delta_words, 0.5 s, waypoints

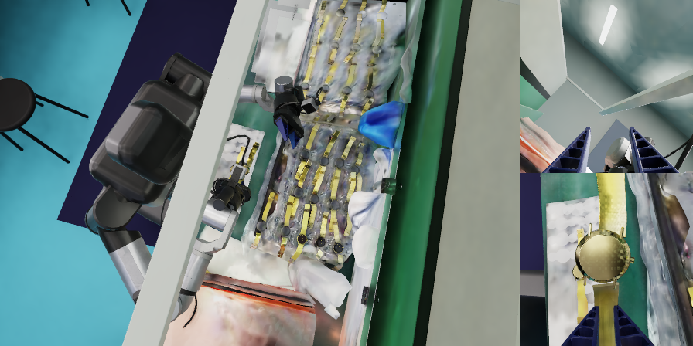R -68 1150 247, 19 79 58, 93 5 -37, 14. L 93 930 320, 4 -59 -81, -65 -63 42, 37. Camera 1391, 0 97 23, 100 0 0

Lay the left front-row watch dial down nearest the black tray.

R left 5 down 167 away 34 tipnear 28 ccw 7 tipleft 6 close 14 L right 4 up 1 near 102 tipnear 4 ccw 2 tipleft 21 close 1
